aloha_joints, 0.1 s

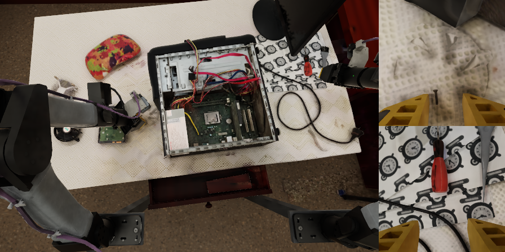R joints -19 128 76 -9 -17 -6, 483 -425 97, 54 12 -83, -9 -97 -20, 39. L joints 4 126 50 1 27 55, 354 260 20, 26 -43 -86, -82 -58 5, 26. Camera 150 78 706, 24 -1 -97, -1 -100 0
[0.065, 2.208, 0.880, 0.013, 0.466, 0.954, 0.28, -0.338, 2.234, 1.330, -0.155, -0.300, -0.102, 0.42]

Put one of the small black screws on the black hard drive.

[0.058, 2.236, 0.890, 0.062, 0.447, 0.941, 0.26, -0.338, 2.234, 1.330, -0.155, -0.300, -0.102, 0.43]
